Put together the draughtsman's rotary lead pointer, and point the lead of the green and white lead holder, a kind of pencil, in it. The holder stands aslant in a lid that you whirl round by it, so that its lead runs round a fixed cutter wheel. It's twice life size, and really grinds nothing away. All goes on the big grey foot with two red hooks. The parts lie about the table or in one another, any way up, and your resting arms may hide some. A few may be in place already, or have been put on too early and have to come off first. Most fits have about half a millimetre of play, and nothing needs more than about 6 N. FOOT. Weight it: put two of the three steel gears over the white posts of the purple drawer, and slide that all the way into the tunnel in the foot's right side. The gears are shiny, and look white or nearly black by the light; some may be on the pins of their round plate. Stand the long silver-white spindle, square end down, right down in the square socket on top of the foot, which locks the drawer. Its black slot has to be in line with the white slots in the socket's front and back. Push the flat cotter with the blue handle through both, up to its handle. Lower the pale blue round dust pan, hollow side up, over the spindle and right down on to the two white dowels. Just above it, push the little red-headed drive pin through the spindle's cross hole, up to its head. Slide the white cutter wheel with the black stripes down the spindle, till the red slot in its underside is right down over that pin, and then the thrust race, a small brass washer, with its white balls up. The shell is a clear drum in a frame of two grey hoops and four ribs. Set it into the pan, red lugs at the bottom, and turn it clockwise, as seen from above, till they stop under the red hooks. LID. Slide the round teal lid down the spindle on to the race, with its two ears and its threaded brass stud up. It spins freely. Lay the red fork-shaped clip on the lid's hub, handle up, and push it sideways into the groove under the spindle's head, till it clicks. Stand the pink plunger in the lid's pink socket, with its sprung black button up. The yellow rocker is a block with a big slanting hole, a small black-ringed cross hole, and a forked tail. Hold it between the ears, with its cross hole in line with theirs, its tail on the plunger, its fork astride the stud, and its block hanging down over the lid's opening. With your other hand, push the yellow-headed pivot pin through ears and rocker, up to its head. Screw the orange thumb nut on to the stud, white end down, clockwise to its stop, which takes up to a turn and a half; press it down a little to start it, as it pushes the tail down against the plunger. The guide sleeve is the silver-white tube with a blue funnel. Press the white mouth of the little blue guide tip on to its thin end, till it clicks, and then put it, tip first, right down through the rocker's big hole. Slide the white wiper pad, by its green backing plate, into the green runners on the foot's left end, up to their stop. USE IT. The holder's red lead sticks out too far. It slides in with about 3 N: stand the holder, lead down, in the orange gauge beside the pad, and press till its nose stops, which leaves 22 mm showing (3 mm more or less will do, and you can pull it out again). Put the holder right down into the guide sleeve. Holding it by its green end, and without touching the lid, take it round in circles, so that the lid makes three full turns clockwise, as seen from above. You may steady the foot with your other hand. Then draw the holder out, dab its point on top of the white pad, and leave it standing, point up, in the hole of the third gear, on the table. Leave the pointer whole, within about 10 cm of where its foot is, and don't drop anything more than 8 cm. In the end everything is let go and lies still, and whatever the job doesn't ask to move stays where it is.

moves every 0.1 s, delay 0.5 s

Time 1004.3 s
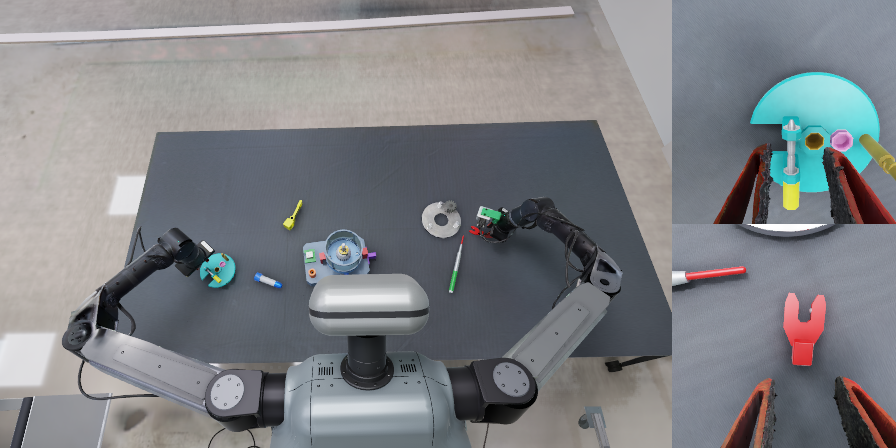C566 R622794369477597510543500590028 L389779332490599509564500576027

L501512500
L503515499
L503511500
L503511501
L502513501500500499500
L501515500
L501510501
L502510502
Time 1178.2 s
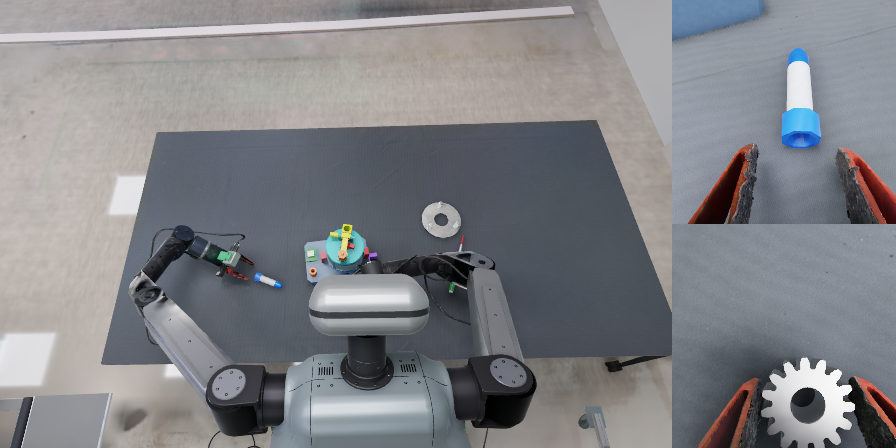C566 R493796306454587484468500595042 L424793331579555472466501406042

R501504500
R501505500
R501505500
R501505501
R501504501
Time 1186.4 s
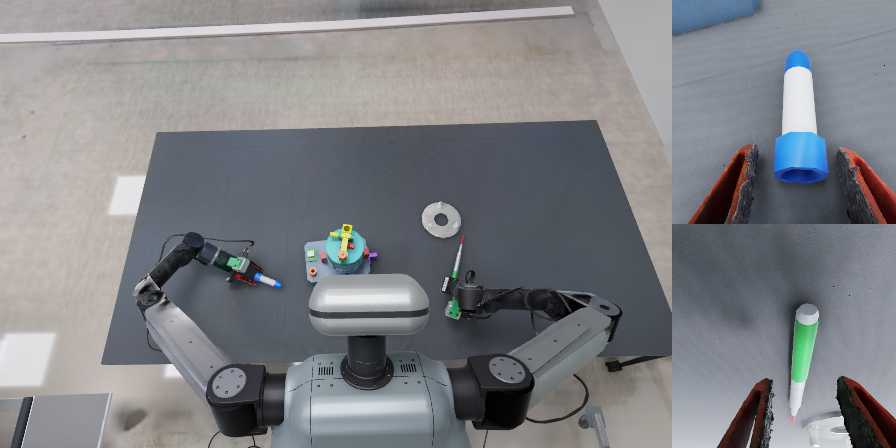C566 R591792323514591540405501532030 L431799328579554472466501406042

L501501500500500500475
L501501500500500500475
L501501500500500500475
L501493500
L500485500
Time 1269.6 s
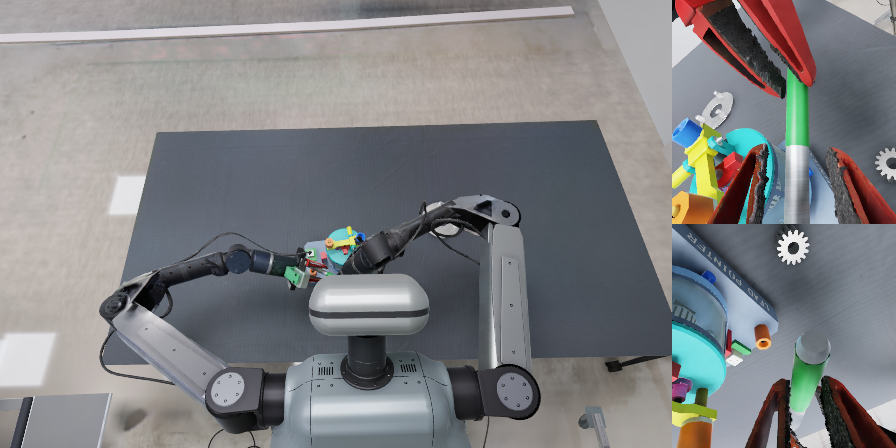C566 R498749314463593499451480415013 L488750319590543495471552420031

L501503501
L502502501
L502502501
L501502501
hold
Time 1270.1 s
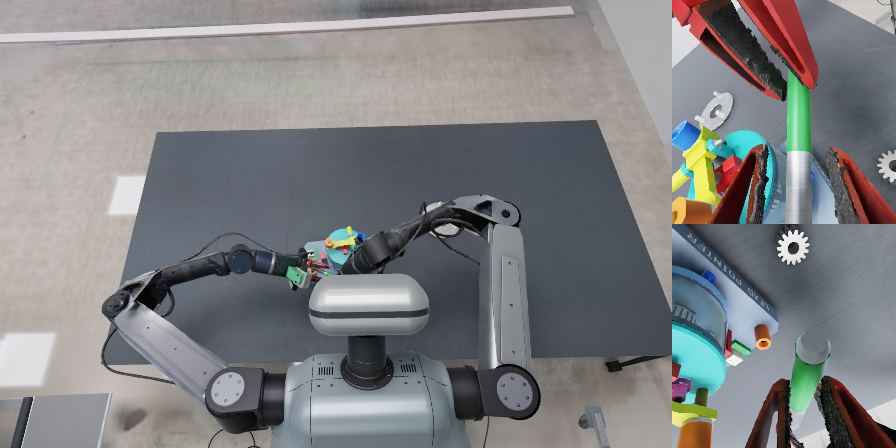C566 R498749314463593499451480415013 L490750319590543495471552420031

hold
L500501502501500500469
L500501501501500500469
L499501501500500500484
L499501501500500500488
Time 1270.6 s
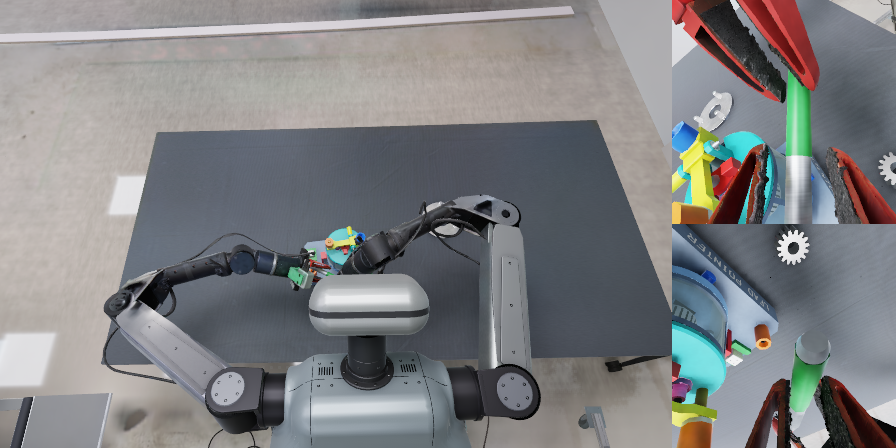C566 R498749314463593499451480415013 L491751319590544495471552420031

L499501501500500501488
L499501501500500501488
hold
hold
hold
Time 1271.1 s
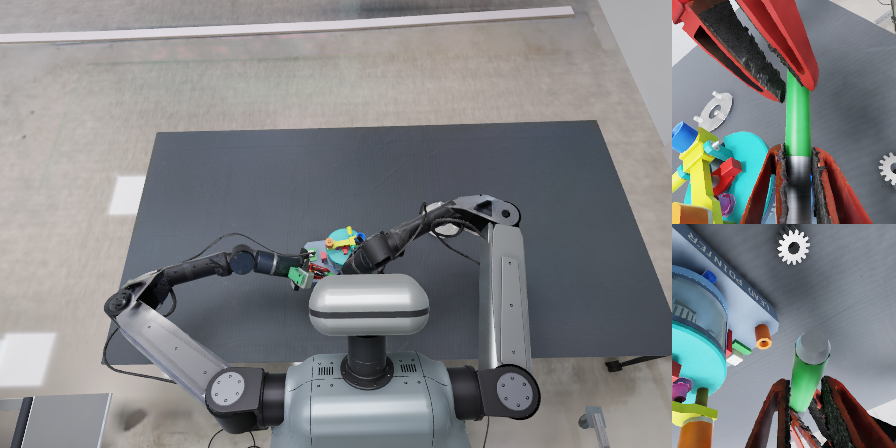C566 R498749314463593499451480415013 L491751319590543495471552420013

hold
R499500500500500500514
R499500500500500500512
R500500500500500500509
L501498498
L501498498
L501499498
R506486500 L501499498
R511473500
R515476505
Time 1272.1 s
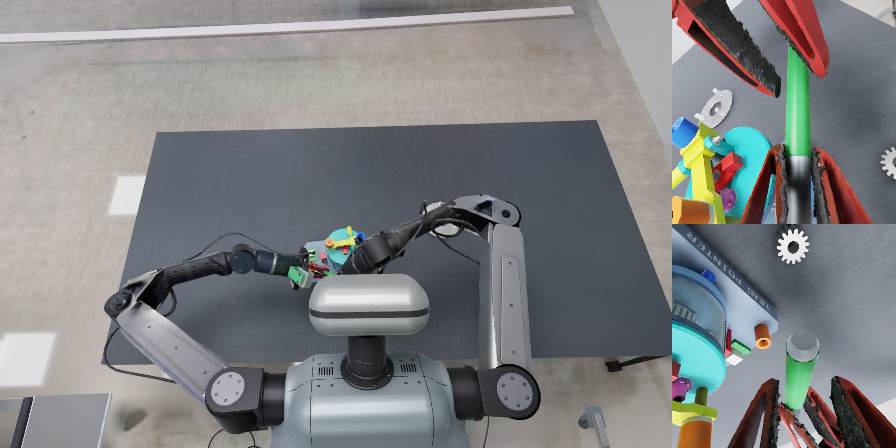C566 R497749314463593499451479415024 L490752320590544496470553420013

R515486509
R516493507
R516494505
R516494505
R516494505
R515495505
R514495505
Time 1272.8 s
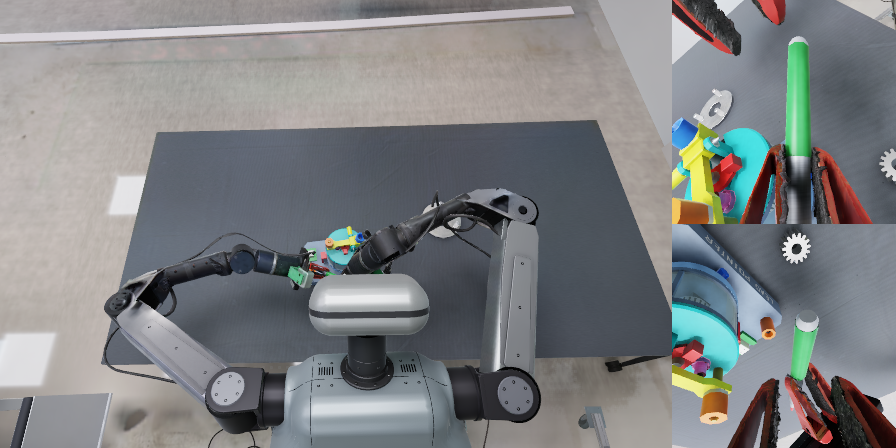C566 R502741315463593500452480415024 L490752319590544496470552420013

R509497503
R508497502
R509497502
R510497503
R509497503
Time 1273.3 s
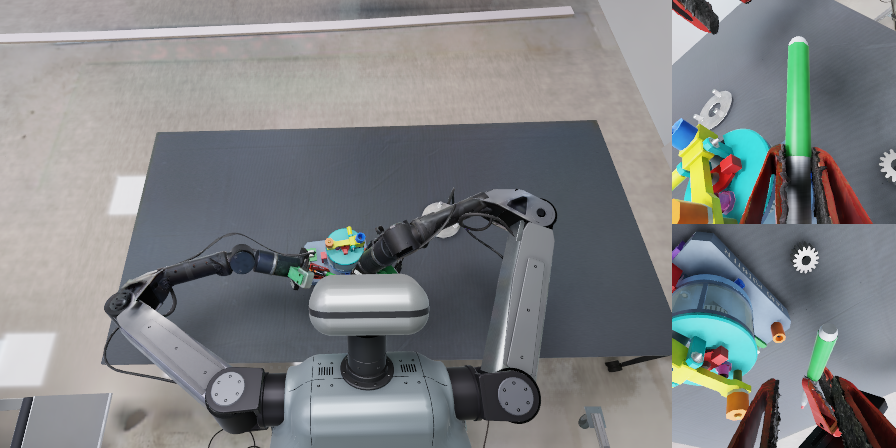C566 R509739317463593499452480415024 L490752319590544496470552420013

R508497502
R508497502
R507498502
R507498501
R506498501
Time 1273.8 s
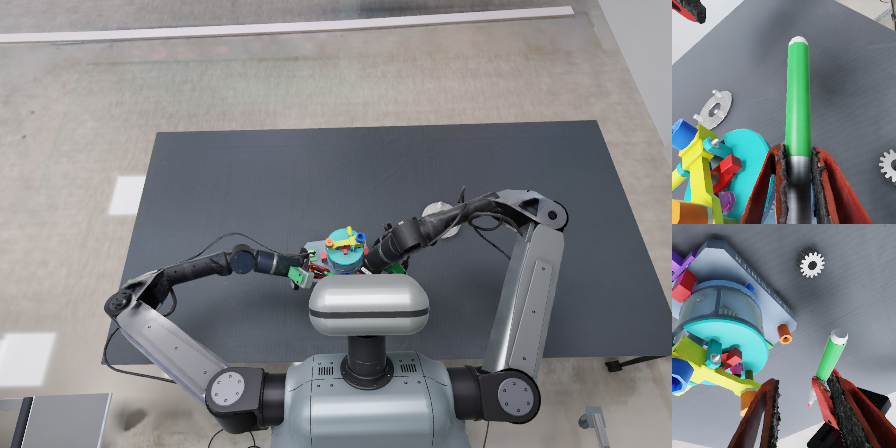C566 R513737318463593500451480415024 L490752319590544496470552420013

R505498501
R505498501
R505498501
R504499501
R503499500
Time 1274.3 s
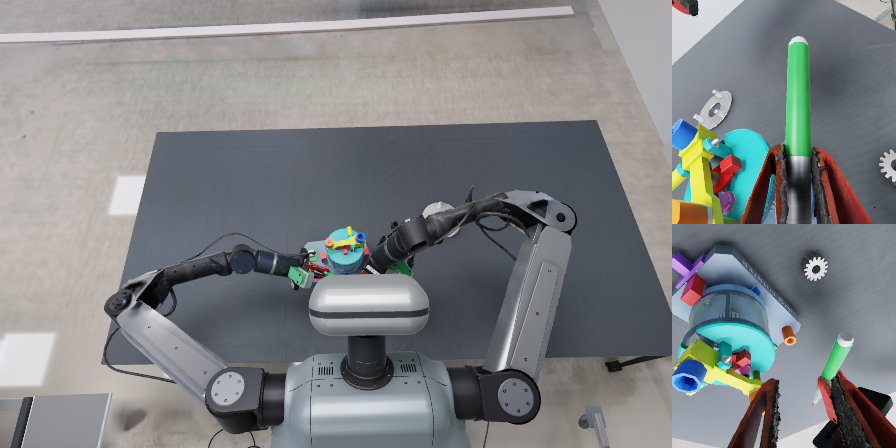C566 R516736319463593500451480415024 L490752319590544496470552420013

R503499500
R504499500
R504499500
R504499500
R503499501
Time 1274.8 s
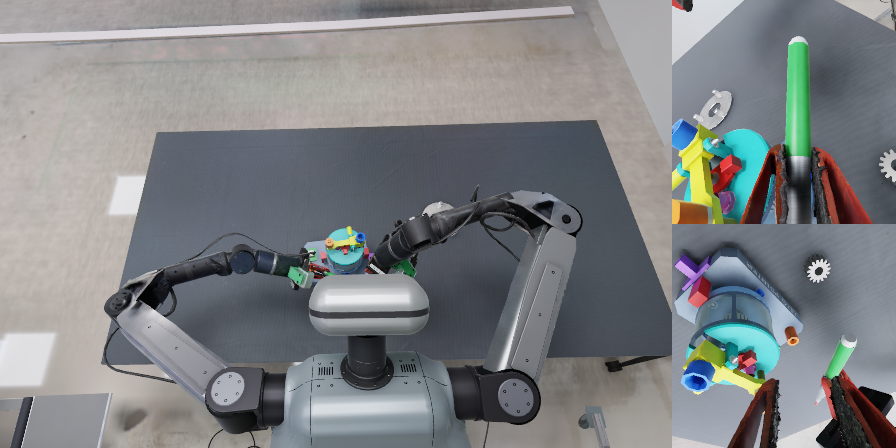C566 R518736320463593500451480415024 L490752319590544496470552420013

R503499501
R503499500
R503498501
R504499501
R503499500
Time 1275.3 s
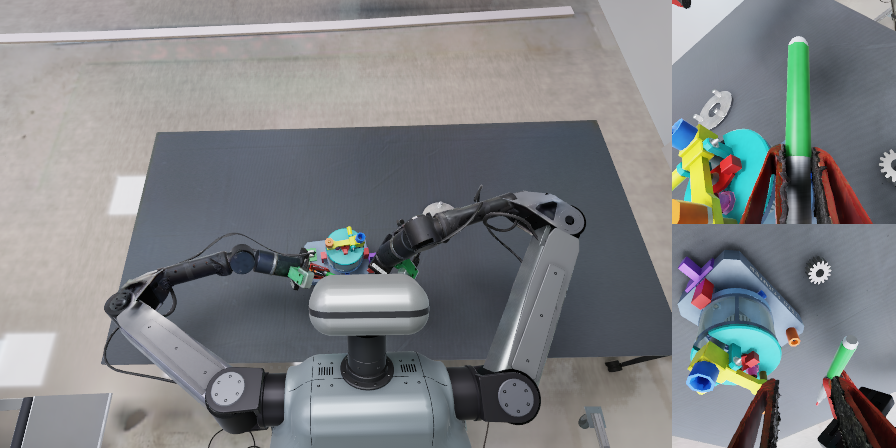C566 R519735320463593500451480415024 L490752319590544496470552420013

hold
hold
hold
L500501499502501500490
L500504496505503501490
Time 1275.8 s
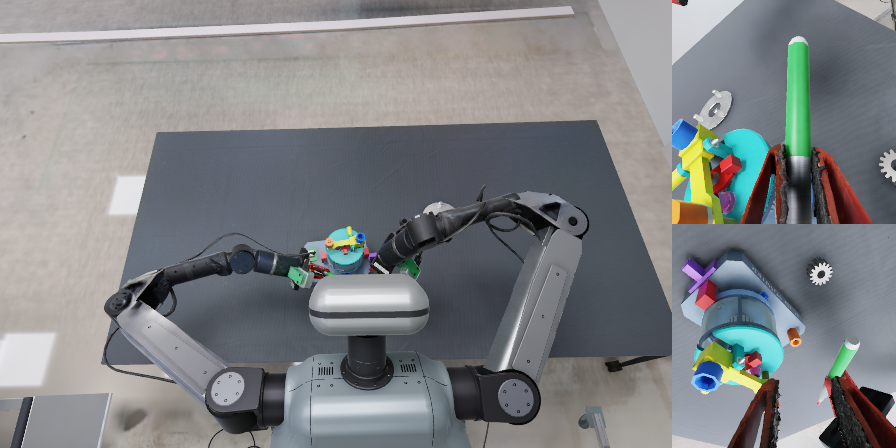C566 R520735320463593500451480415024 L490752319590544496470552420013

L501509491510507502490
L501513486516511504490
L502517483519514505490
L503518482523517505490
L502520481526519505490
L502520482528521505490
L502521484530521506490
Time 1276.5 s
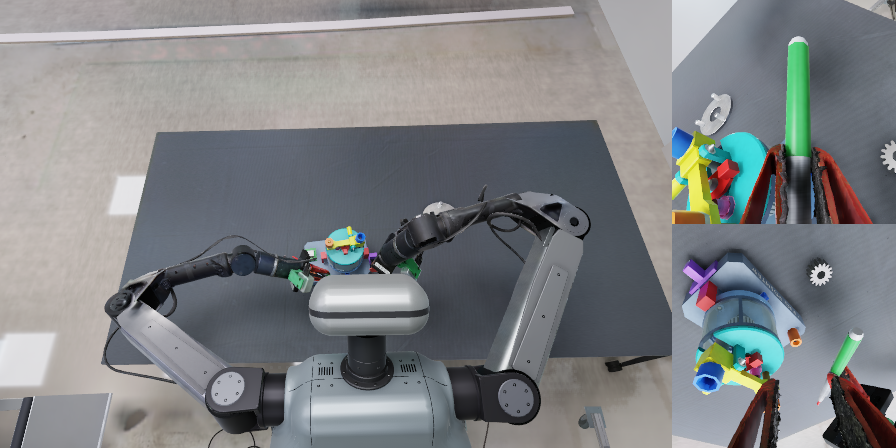C566 R520735320463593500451480415024 L490753318589546495466557425013

L502520487532521505490
L503517489532522505490
L503515493532521505490
L504511496533520504490
L505508498531519504490
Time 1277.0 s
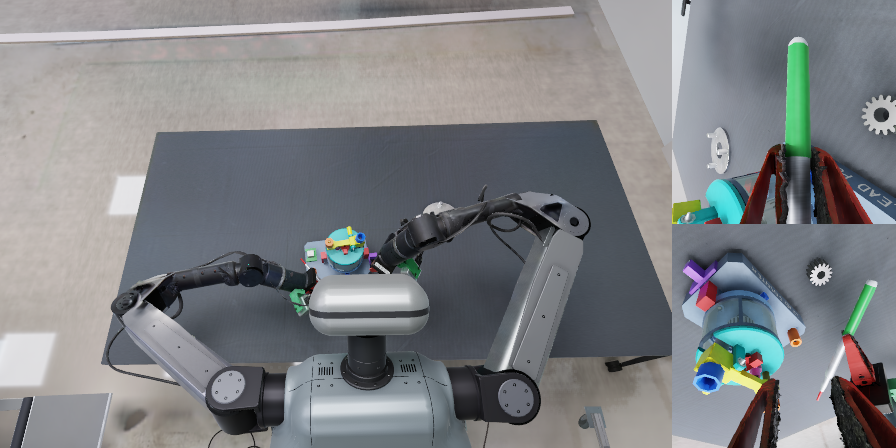C566 R520735320463593500451480415024 L491764309579561492439576477013

L505504501530517504490
L506501504528515504490
L506499503524512503490
L506497504521510502490
L505497503517508502490
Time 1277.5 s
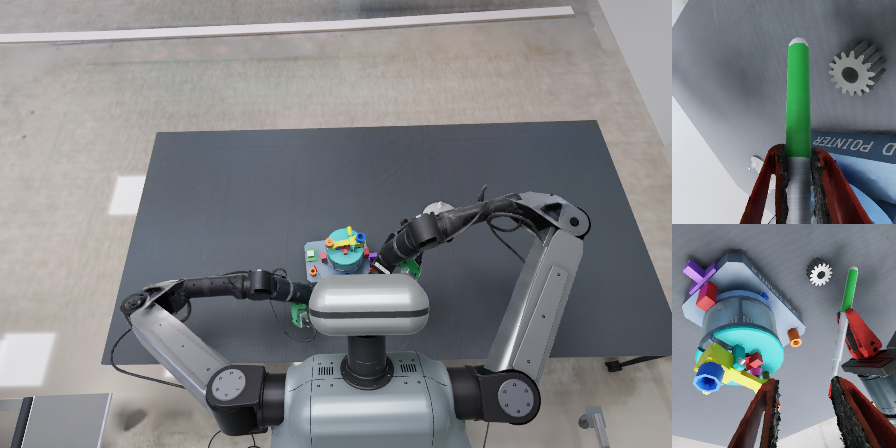C566 R520735320463593500451480415024 L491772306570571504435561544013

L504497502513506502490
L504497501508504501490
L502499500503502500490
hold
hold
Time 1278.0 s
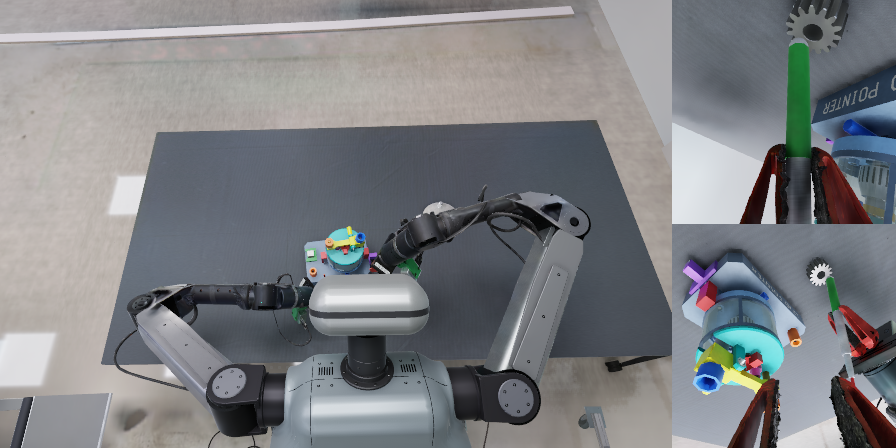C566 R520735320463593500451480415024 L493772309567571521445528579013

hold
hold
hold
hold
L500502500
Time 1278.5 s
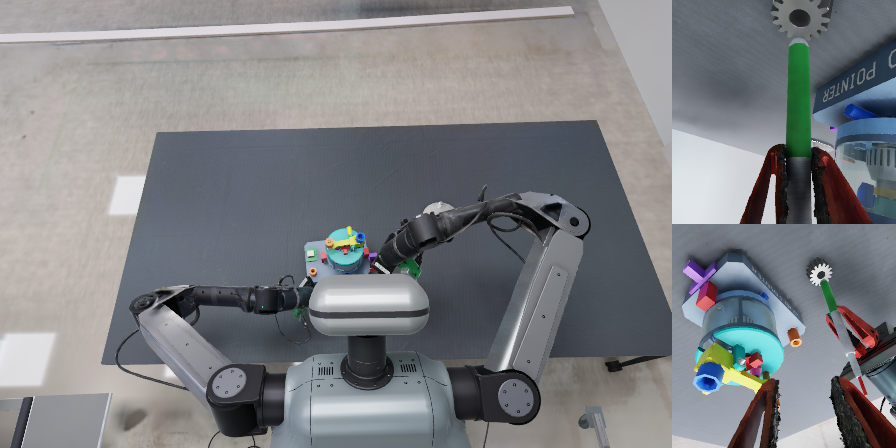C566 R520735320463593500451480415024 L494772309567570525449520583013

L501503499
L501503499
L501503499
L501503500
L501503500499500499490
L501503500
L500503500
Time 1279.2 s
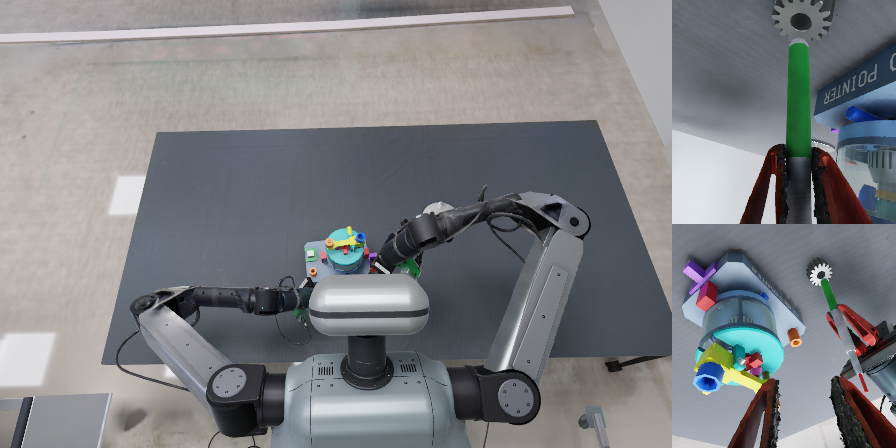C566 R520735320463593500451480415024 L494772308567570525449519584013

L500503501
L500503502
L500503501
L500503501
L500503501
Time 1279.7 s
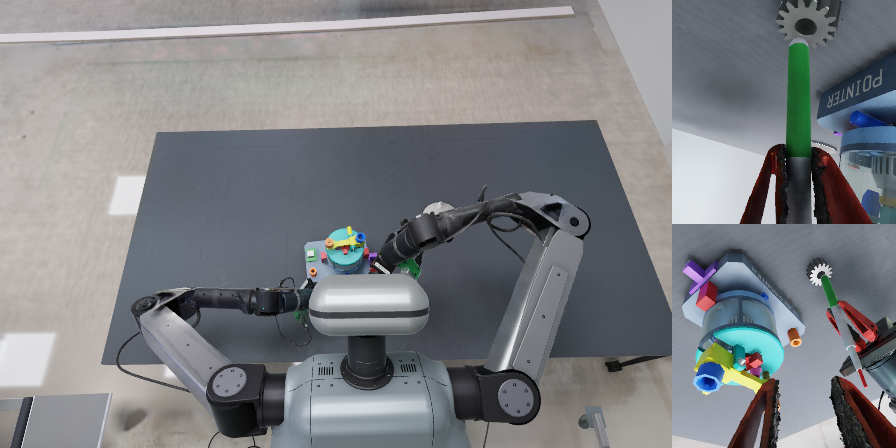C566 R520735320463593500451480415024 L495773308568570524449520584013

L500503501
L500503501
L500502501
hold
hold
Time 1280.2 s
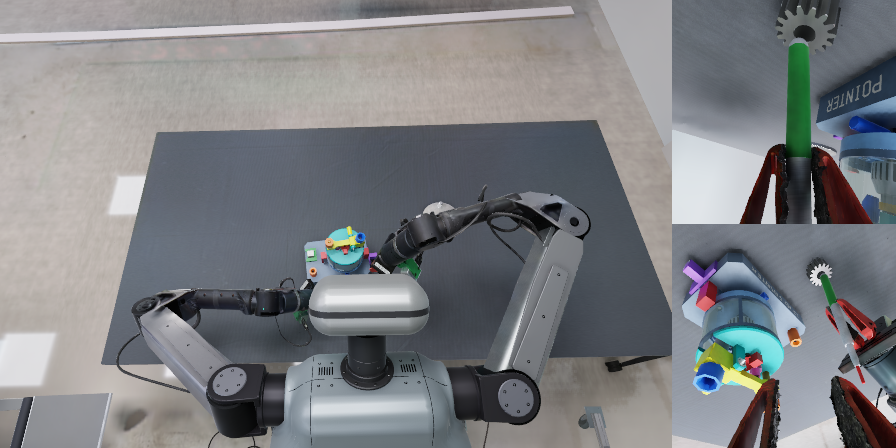C566 R520735320463593500451480415024 L495775308568570524449520584013

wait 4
L500501500
L500502500
L500503500
L500502500
L500502499
L501503499
L501502499
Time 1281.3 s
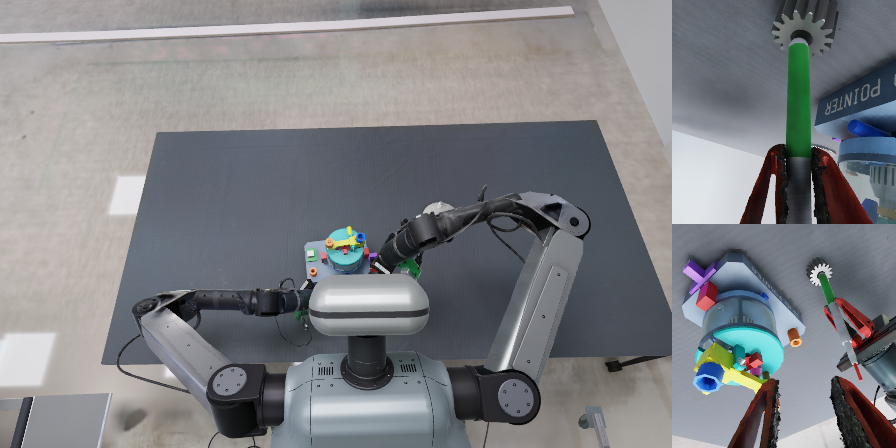C566 R520735320463593500451480415024 L495776308568570524449520584013

L501501499
L501501499
L501502498
L502502498
L502502497
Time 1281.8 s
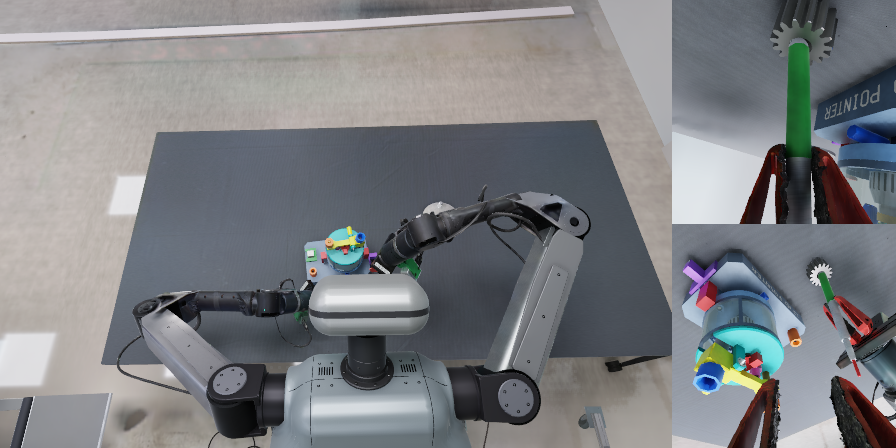C566 R520735320463593500451480415024 L494777308567570524449520584013

L502501497
L501501498
L500501499
L500501500
L499501501
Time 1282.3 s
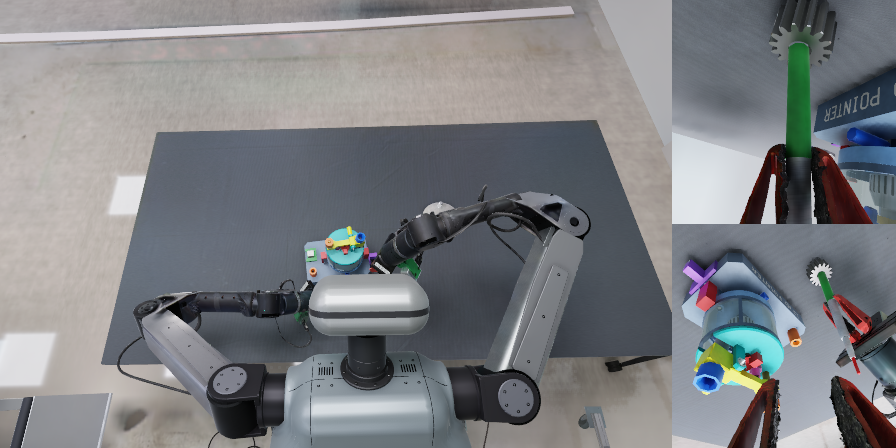C566 R520735320463593500451480415024 L494778308567570525449520584013

L498501501499499501490
L497501502
L497501501
L498502500500500501490
L499502501501500501490
L499502500502499502490
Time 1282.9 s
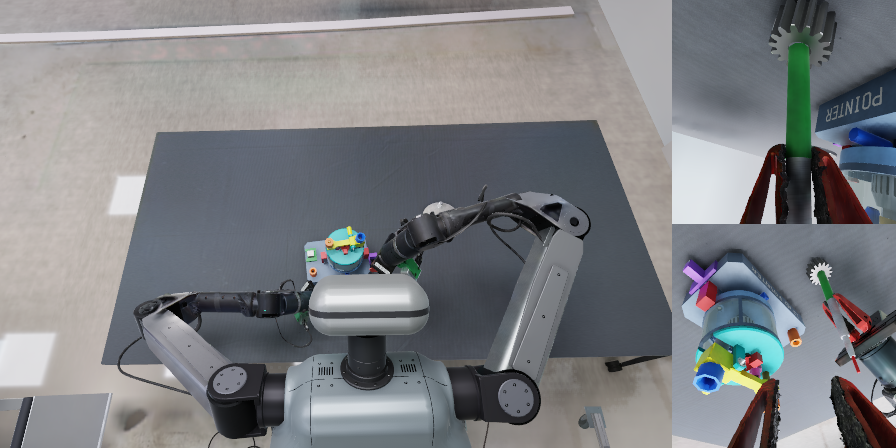C566 R520735320463593500451480415024 L495778308568569524449520584013

L499502500503499503490
L501501498503500502490
L503499496502501501490
L503499495502501501490
L503499495503501501490
L503499495
L503499495503500501490
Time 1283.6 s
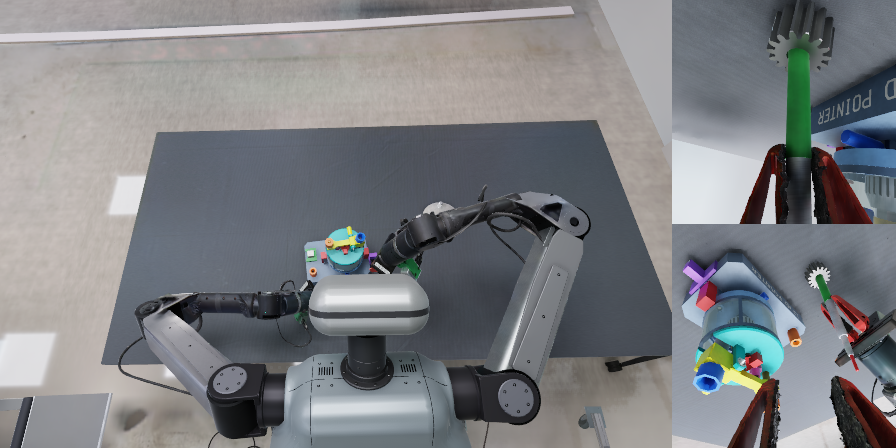C566 R520735320463593500451480415024 L494779308565571527448516584013

L504499495503501501490
L504499495503501501490
L504499495503501501490
L504499494503501501490
L504498495503501501490
